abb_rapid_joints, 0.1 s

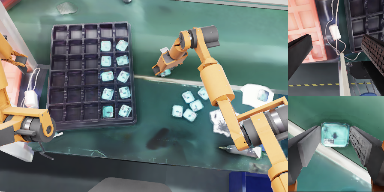R joints 155 -101 -122 -20 28 69 -13, 624 -70 19, 21 13 -97, 54 -84 0, 43. L joints -124 -108 83 -105 26 135 16, 462 390 223, 2 -2 -100, -3 -100 2, 72. Camera 68 -57 1066, 39 5 -92, 12 -99 0
T_ROB_R: MoveAbsJ [155.5,-100.5,-122.3,-19.8,28.3,69.4,-12.9], vmax, fine, tool0;
T_ROB_R: g_MoveTo 43.4;
T_ROB_L: MoveAbsJ [-124.4,-108.1,83.3,-105.0,25.6,135.0,15.8], vmax, fine, tool0;
T_ROB_L: g_MoveTo 71.5;

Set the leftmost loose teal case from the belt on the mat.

T_ROB_R: MoveAbsJ [155.0,-99.3,-122.0,-26.6,27.7,74.9,-11.0], vmax, fine, tool0;
T_ROB_R: g_MoveTo 34.2;
T_ROB_L: MoveAbsJ [-124.1,-108.4,83.5,-105.3,25.8,135.0,15.7], vmax, fine, tool0;
